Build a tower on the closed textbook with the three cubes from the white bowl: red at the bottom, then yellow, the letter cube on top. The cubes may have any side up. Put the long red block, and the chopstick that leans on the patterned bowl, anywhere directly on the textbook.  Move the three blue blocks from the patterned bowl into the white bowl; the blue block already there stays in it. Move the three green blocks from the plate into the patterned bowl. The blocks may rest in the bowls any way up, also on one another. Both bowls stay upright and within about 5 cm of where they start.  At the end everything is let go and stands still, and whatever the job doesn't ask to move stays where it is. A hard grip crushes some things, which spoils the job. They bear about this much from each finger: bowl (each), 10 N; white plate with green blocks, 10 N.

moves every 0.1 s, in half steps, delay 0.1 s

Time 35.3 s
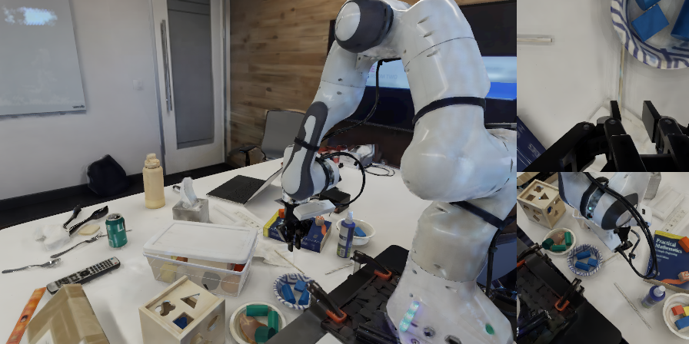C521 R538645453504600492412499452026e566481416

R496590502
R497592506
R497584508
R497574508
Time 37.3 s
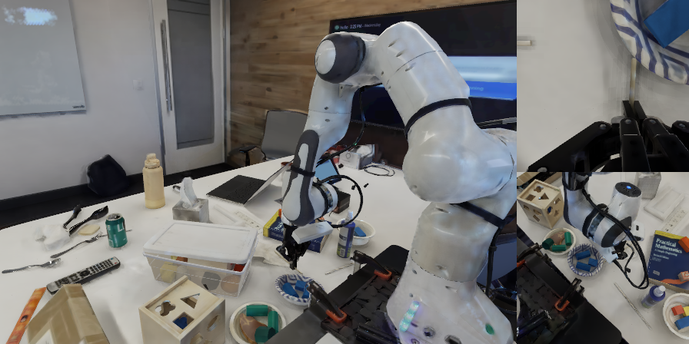C521 R538663453504600492412500452004e559495424

R501500494
R502500496
R502498496
hold
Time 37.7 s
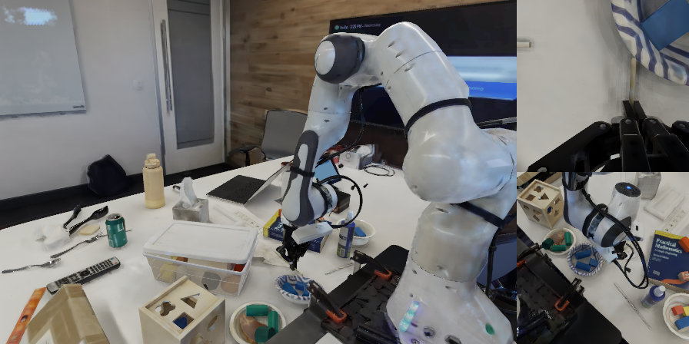C521 R538663452505600492412500452004e559495424

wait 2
R506496501500496500496
R508494503498494500496
R512486505494492499496
R515478507490492497496
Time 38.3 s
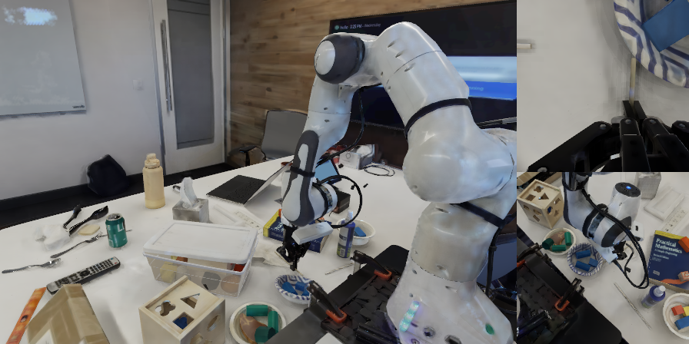C521 R539663452505599491413500451004e559495424

R514470503488492497496
R510462499488494499496
R510460495492496501496
R509462491494496500496
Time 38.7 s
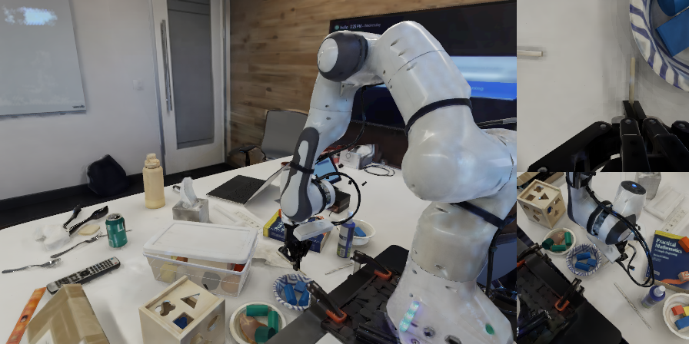C521 R541662451509598485414501450004e561494424

R507466489
R505470488
R503472492500496506496
R502474496500496506496
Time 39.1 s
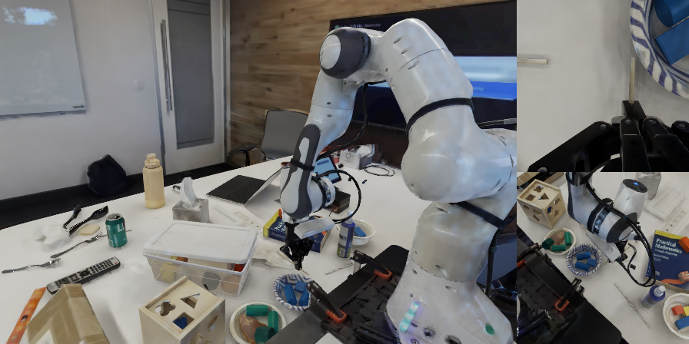C521 R543661449511598483414501450004e562493424

R500474500500496506496
R500474502502496506496
R498474502502498506496
R498476502
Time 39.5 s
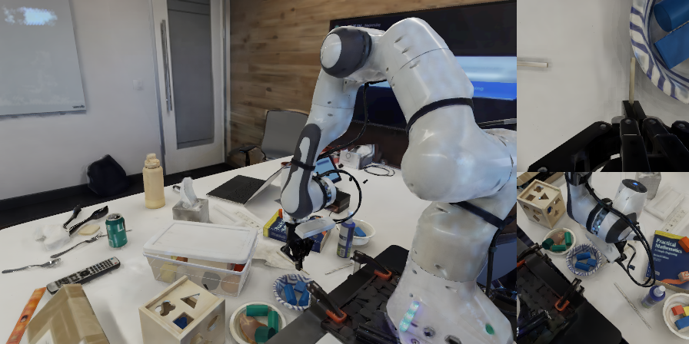C521 R543660449511598483414501449004e563492423

R498482502
R498490500
R498500500
R498506500
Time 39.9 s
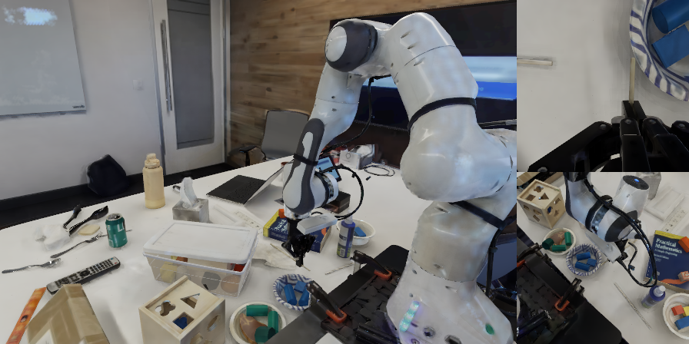C521 R543656449509598484414499448004e564489422

R496508500
R498508502
R498506502
R498508502
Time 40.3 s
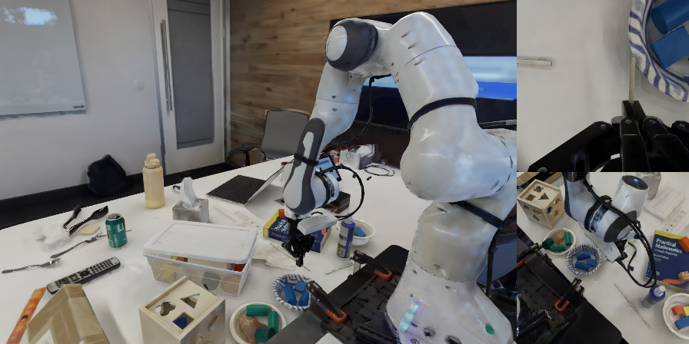C521 R543656449509598484414499448004e564489422

R498508502
R498506502
R498506502
R498504504
R498504504
R498502504
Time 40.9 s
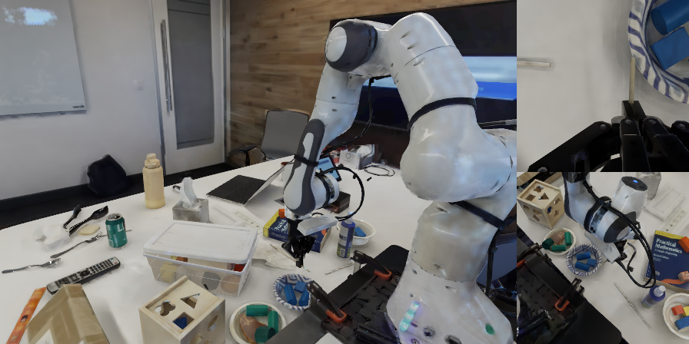C521 R543657448509598484414499448004e564489422

R498502504
hold
hold
hold
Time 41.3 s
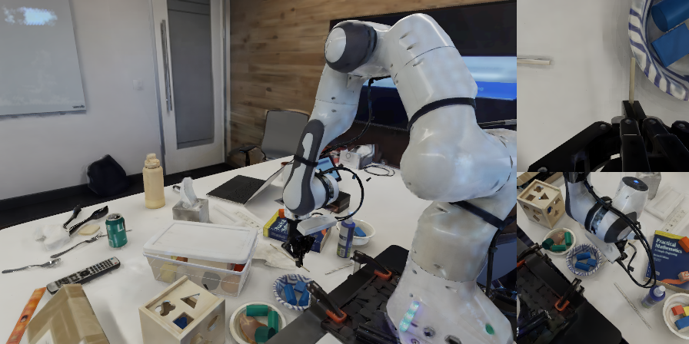C521 R543657449508598484414499449004e564490423

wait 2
R502482500
R502466502
R513448531500494502496
R523432556500488502496
R540432591505474508496
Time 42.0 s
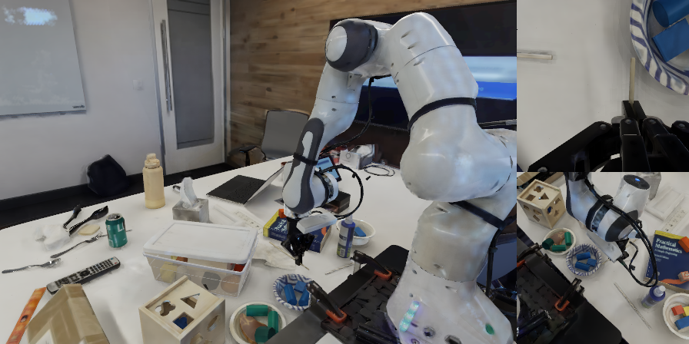C521 R542655451508599485415499447004e566489422

R552438618507460511496
R559454632511448515496
R562466637513440515496
R557478630513442515496
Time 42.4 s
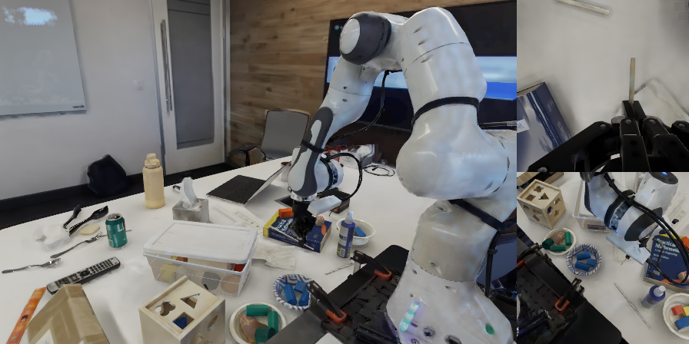C521 R549648469504600492427497432004e574486423

R548488624513444513496
R537508605511454509496
R528526590509462507496
R515542563504476504496
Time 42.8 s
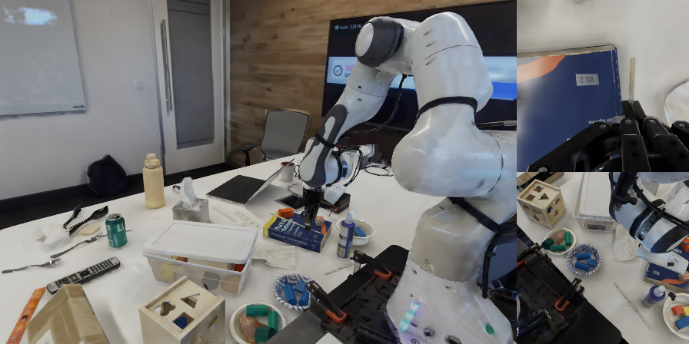C521 R557645487499600499446499416004e584488426

R508552546502484504496
R500550528502490502496
R499546518502492502496
R499530514
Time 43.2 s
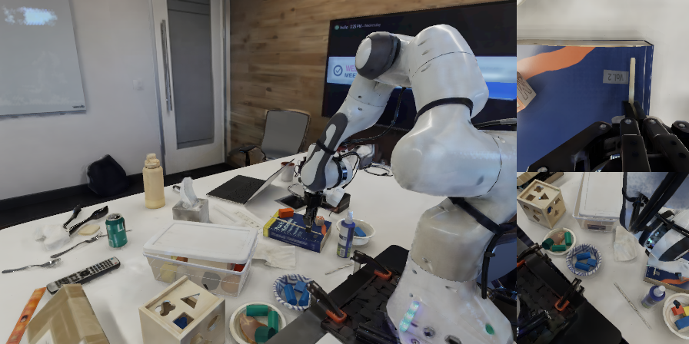C521 R558651493498600500453499412004e587495430

R503516512
R505504512
R505498512
R507496511
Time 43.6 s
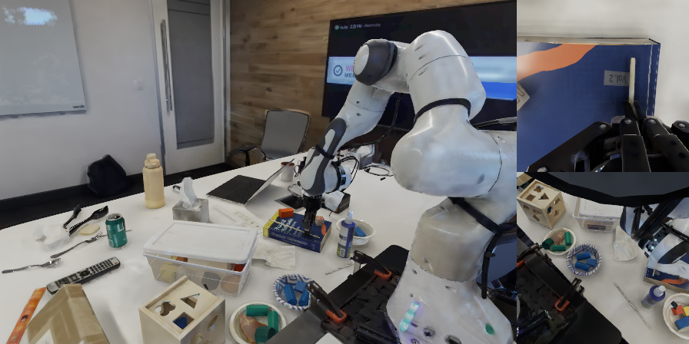C521 R558655493497600500453498412004e587498432

R507498509
R506498505
R504500504
hold
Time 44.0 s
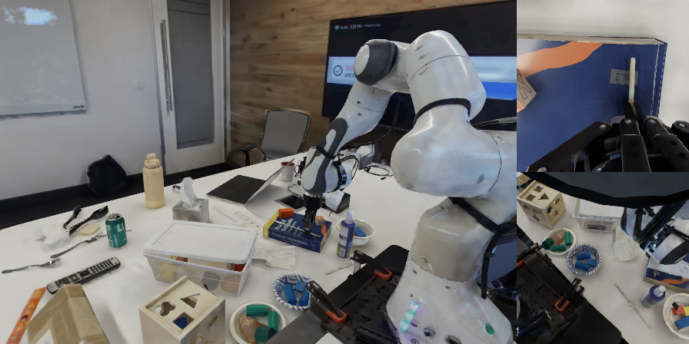C521 R558654495497600501455500411004e587498432

hold
hold
R496500498
hold
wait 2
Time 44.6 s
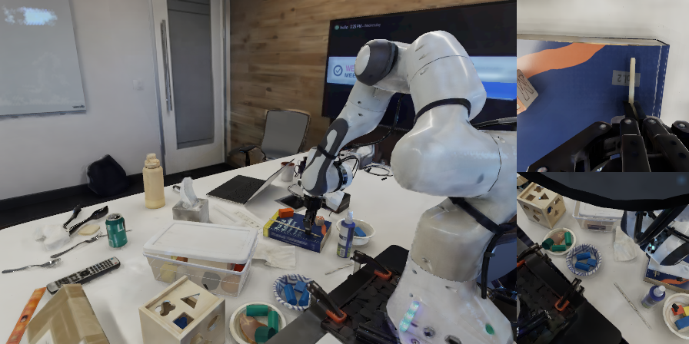C521 R559654495497600501455500411004e588498432

hold
hold
hold
R502500500500502500517
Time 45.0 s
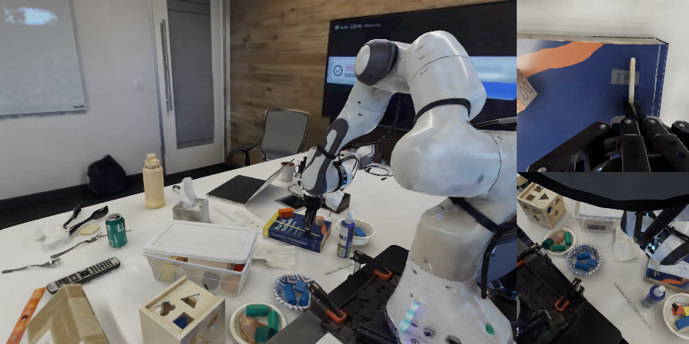C521 R558654495497600501455500411004e588498432

R502498500500502500517
R502478498500500500516
R502456498500500500506
R512412499
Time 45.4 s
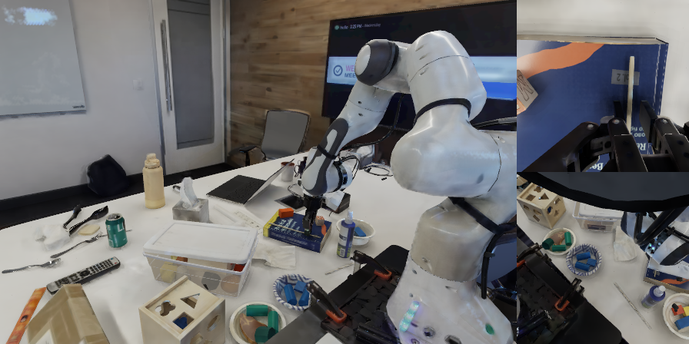C521 R558654495497600502454500411021e588497431

R526374496498496498500
R553340492498488496526
R577322486496480496526
R597320480496472498523
